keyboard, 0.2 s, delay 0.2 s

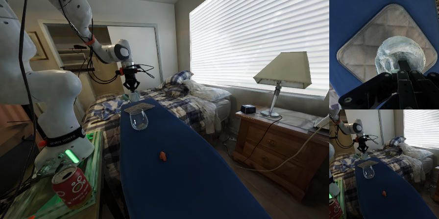R -259 162 793, -3 100 0, -100 -3 -2, 2. Camera 289, -4 38 92, 99 11 0

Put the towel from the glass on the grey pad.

> a1 f19 w3 q1 x1
